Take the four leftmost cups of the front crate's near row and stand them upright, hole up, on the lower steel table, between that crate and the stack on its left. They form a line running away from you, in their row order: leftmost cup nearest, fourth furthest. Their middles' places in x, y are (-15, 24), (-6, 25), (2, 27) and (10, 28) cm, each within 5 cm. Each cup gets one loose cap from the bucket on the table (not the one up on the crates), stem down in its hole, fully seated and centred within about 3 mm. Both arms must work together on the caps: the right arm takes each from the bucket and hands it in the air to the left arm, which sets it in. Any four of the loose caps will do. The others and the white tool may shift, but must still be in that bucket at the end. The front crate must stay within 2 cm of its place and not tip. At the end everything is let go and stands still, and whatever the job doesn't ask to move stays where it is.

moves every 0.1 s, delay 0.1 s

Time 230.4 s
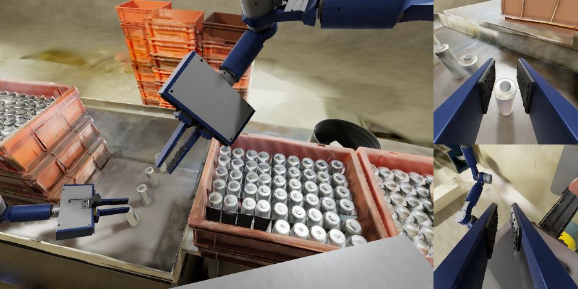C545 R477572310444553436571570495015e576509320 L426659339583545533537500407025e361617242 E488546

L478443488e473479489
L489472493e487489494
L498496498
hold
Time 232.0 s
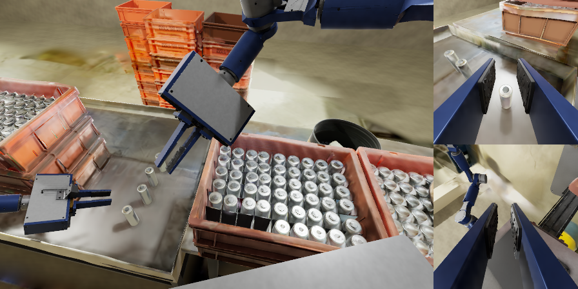C545 R477572310444553436571570495015e576509320 L420642336583544534538501407025e354612239 E488546

done
